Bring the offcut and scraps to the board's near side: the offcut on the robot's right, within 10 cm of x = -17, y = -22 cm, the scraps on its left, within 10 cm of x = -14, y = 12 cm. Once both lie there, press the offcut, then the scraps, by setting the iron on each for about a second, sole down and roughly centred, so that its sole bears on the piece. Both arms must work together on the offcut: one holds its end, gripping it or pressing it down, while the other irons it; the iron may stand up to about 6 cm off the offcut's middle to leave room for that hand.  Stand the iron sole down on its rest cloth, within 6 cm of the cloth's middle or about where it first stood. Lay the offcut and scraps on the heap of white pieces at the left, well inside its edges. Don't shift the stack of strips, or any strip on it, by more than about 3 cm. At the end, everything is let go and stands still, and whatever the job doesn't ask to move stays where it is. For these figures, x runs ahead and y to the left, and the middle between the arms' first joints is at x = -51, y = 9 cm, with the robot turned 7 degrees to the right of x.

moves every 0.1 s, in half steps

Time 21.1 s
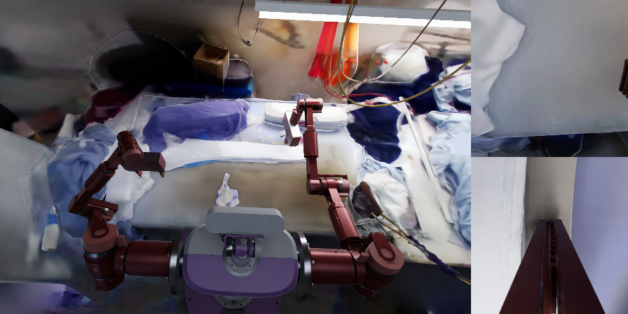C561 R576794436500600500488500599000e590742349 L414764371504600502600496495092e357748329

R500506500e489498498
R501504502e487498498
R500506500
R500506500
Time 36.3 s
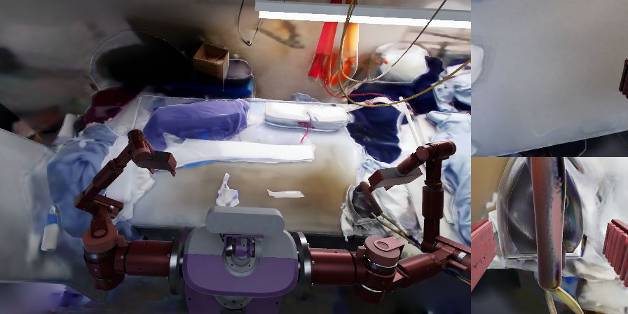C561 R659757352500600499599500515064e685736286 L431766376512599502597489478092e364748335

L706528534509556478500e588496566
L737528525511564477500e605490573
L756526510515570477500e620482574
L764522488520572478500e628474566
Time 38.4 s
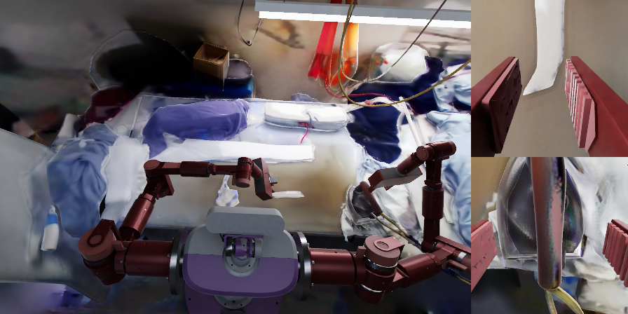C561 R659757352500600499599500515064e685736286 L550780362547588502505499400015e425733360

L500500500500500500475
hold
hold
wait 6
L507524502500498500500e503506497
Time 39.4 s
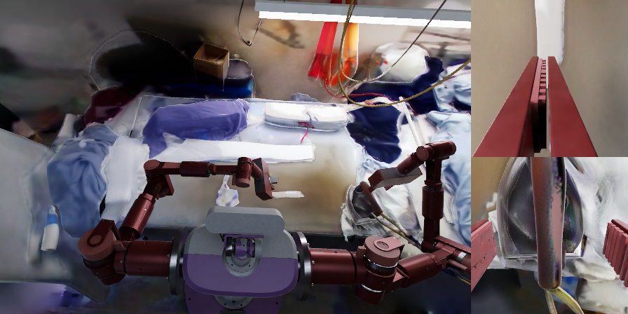C561 R659757352500600499599500515064e685736286 L550781363547588502506499400000e425734360

L520568501500494500500e509516490
L521578499e509518490
L509540497e504510494
L502508499
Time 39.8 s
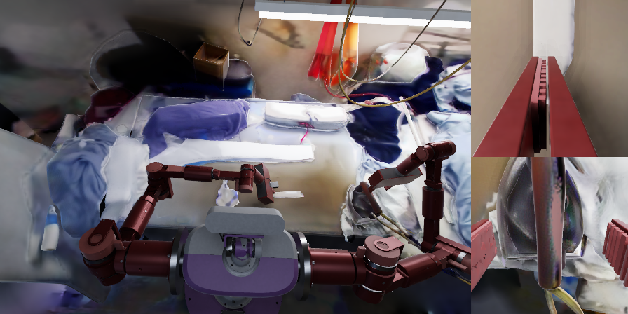C561 R659757352500600499599500515064e685736286 L552792362546589503508499400000e427736358

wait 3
L500502500
L500504500
L500506500
L500506500
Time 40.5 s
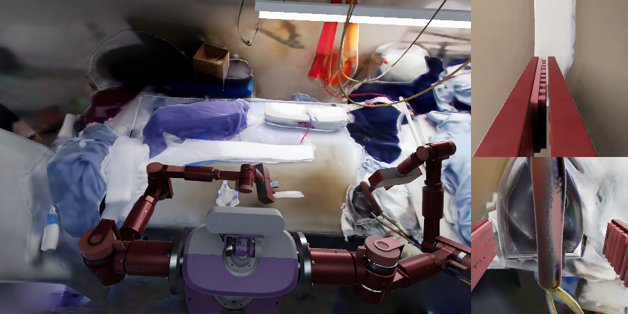C561 R659757352500600499599500515064e685736286 L553792363547588503508499400000e427736358

L500506500
L500506500
L500504500
L500504500
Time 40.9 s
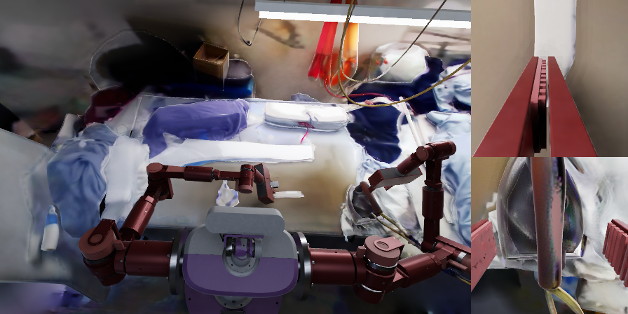C561 R659757352500600499599500515064e685736286 L553793363547588503508499400000e427737358

L500506500
L500506500
L500506500
L498506501
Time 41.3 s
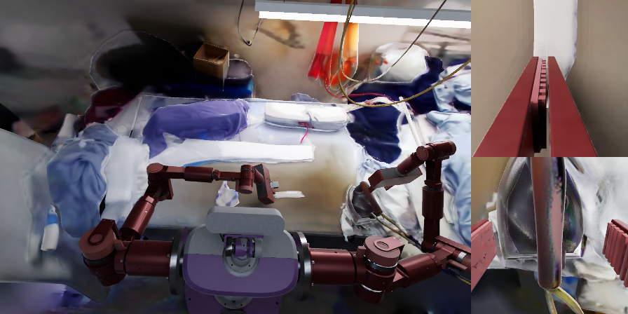C561 R659757352500600499599500515064e685736286 L553794362547588503508499400000e427737358

L497506499e497492503
L499506498e498492505
L500500500
L500500500
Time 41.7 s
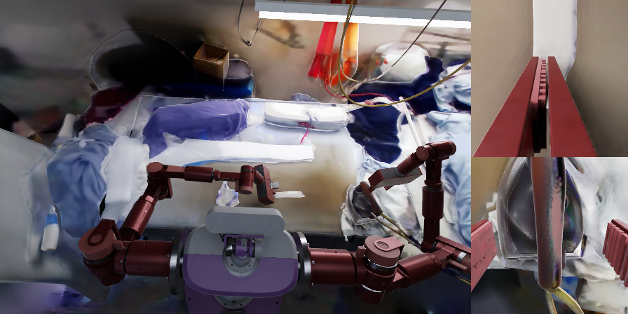C561 R659757352500600499599500515064e685736285 L554794362547588503508500400000e427736358

hold
hold
L500502500
L500504500
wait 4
R501526497e505502477
R502582487500498500500e511502430
R502620471e516494396
R503600467497496499500e514488414
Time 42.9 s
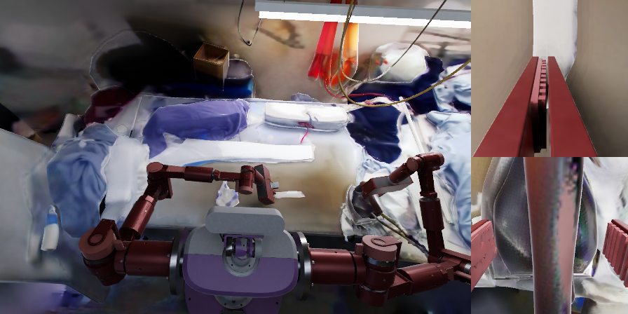C561 R658774349500600500599500516064e687736274 L554794362547588503508500400000e427736358

R503544480e507492459
R501510496
R500500500
hold
hold
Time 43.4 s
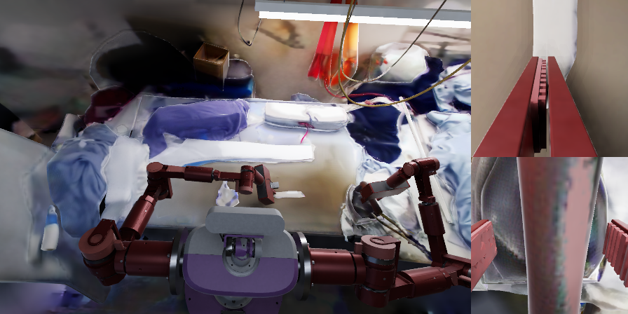C561 R659777348501600499599500517064e687735270 L554794362547588503508500400000e427736358

R500500500501500502460
R500500500501500502460
R500500500500500500460
R500500500500500500469
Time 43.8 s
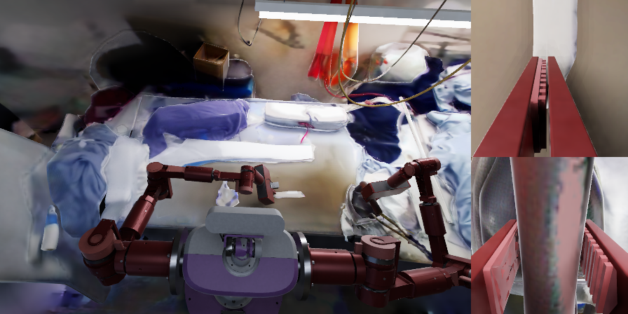C561 R659777348500600499599500517032e688734269 L554794362547588503508500400000e427736358

R499500498500500500469
R499500498500500500469
R498466501508500497490
R496430501516500496490
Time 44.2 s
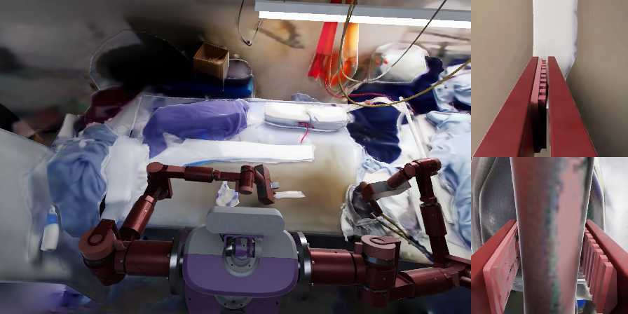C561 R658773347501600502598499518032e688733269 L554794362547588503508500400000e427736358

R487416500518502496490
R477416495518502496490
R482450498512500498490e506482500
R497484503
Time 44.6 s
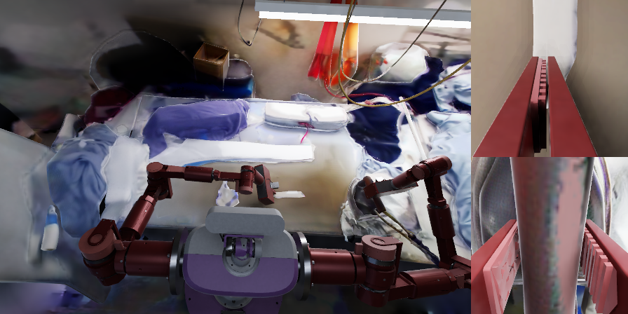C561 R655760346503599511598495517032e690729269 L554794362547588503508500400000e427736358

hold
hold
hold
hold
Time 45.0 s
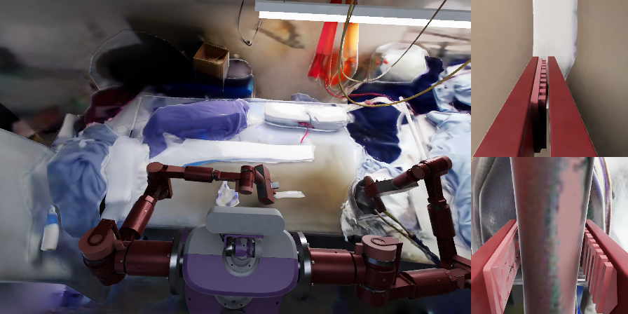C561 R655760347503599511598495517032e689730270 L554794362547588503508500400000e427736358

R489504504e496506508
R460518514498502507490e488526532
R422532526496506512490e476546562
R384540538494506513490e462560595
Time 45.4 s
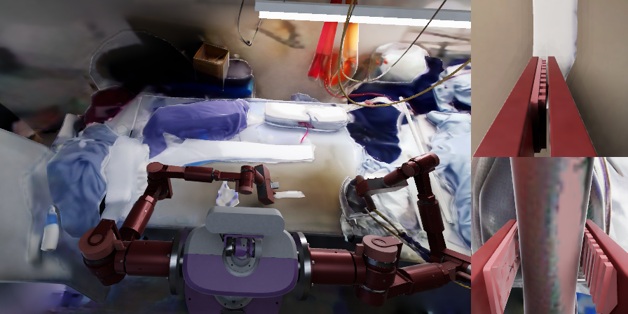C561 R644765350499600509599500513032e686735279 L554794362547588503508500400000e427736358

R352536543494502513490e446562622
R332526546495502510490e429554640
R321514541e417538653
R326500531499496496490e408518657
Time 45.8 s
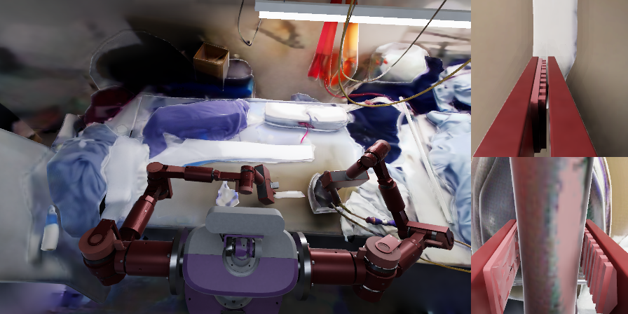C561 R610770358495600505599505511032e671745306 L554794362547588503508500400000e427736358

R340490522503496490490e401498650
R361484514507496489490e405482632
R389482506509496488490e415474607
R420484503509498488490e433474579
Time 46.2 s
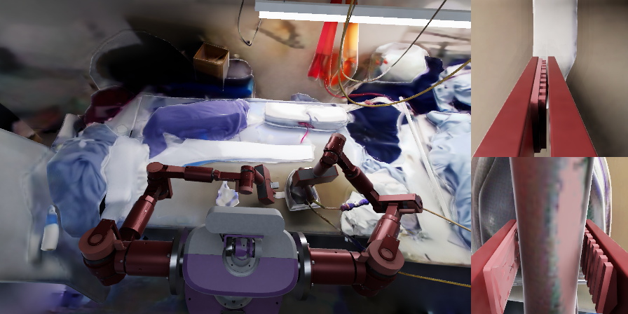C561 R583768360502600509599496514032e654743331 L554794362547588503508500400000e427736358

R454490502505500492490e457480547
R484496502e483492519
hold
hold
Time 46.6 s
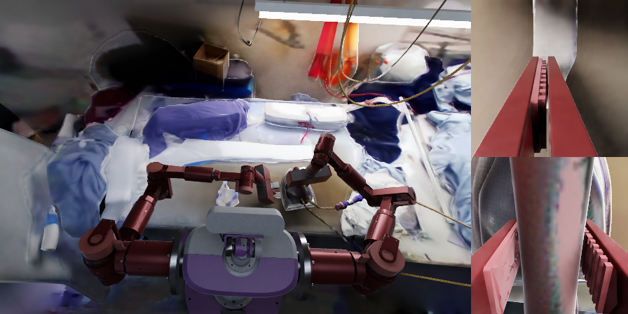C561 R580767361505599511599493515032e649741336 L554794362547588503508500400000e427736358

hold
hold
hold
hold
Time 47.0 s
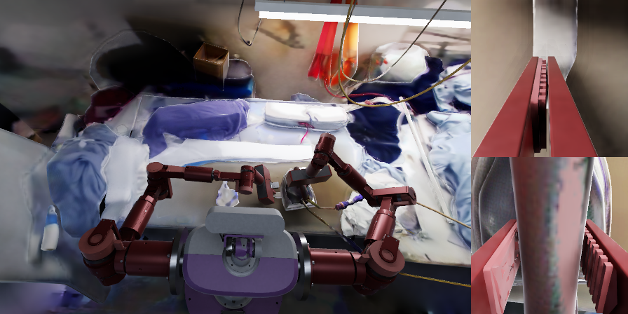C561 R580767361505599511599493514032e650741336 L554794362547588503508500400000e427736358

hold
R498522501e507510489
R498566501e516528469
R501574497e521530463
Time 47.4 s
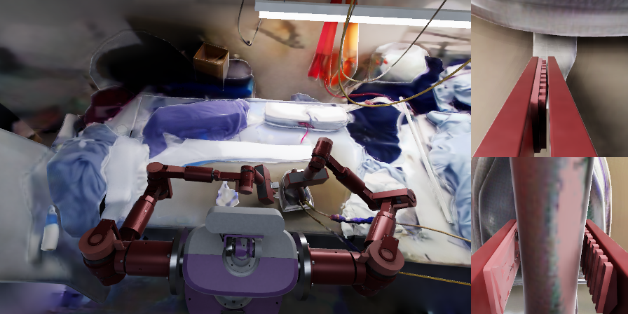C561 R579775361504599511599494513032e651744333 L554794362547588503508500400000e427736358

R503540497e512516479
R502510499
R500500500
hold
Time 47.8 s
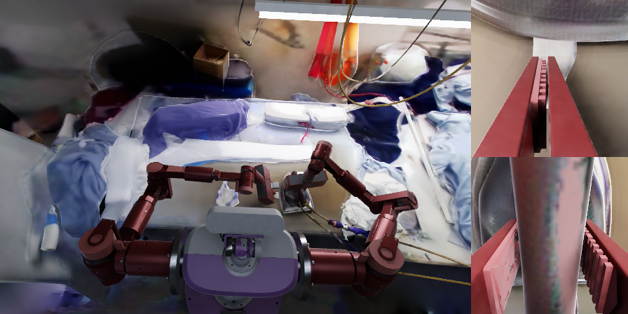C561 R580778361505599511599494513032e652745331 L554794362547588503508500400000e427736358

hold
hold
hold
hold
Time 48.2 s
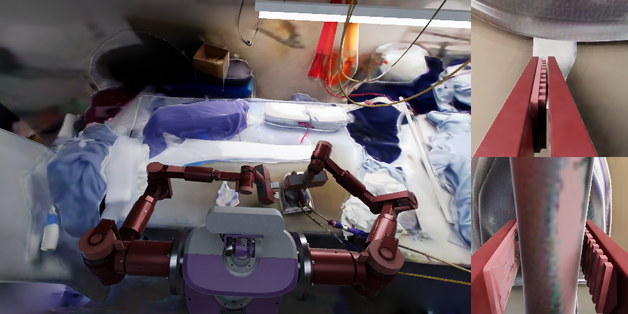C561 R580778361505599511599494513032e652745331 L554794362547588503508500400000e427736358

hold
R500502500
R500504500
R500504500
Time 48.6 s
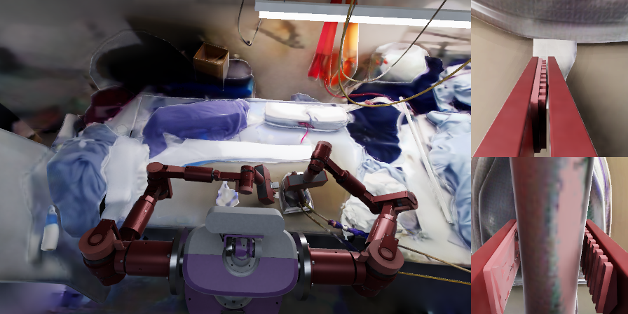C561 R579778360505599511599494514032e652746331 L554794362547588503508500400000e427736358

R500504500e485526488
R500506500e483530487
R497506499
R500506500
